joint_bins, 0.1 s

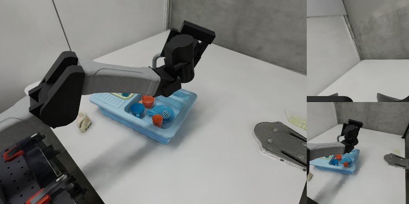R joints -17 163 139 36 -53 28, 698 -52 287, 79 60 12, 61 -73 -31, 74. Camera 214 -394 568, 53 51 -68, 70 -72 0

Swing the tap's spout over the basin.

126 128 129 129 116 127 255
